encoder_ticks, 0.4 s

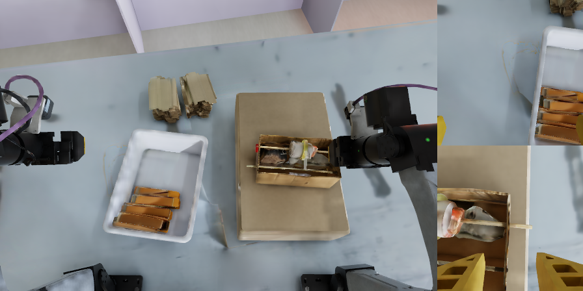R joints 5 77 86 -77 1 4, 280 -289 257, 37 1 -93, 2 -100 -1, 36. L joints 13 77 98 -83 5 10, 276 356 317, 48 1 -88, 1 -100 0, 93. Camera 3 -1 858, 45 1 -89, 0 -100 -1
2107,2925,3025,1169,2059,2092,36,2193,2926,3168,1101,2110,2165,93

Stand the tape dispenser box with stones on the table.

2136,2910,3009,1199,2098,2159,32,2193,2926,3168,1101,2110,2165,93
